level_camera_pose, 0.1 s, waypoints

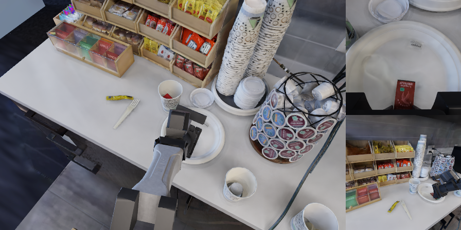R 36 754 345, 29 78 55, 89 -1 -46, 30. Camera 769, 0 85 53, 100 0 0
R509688336529578555589499454030

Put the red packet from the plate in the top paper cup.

R510680336530578555589499454023
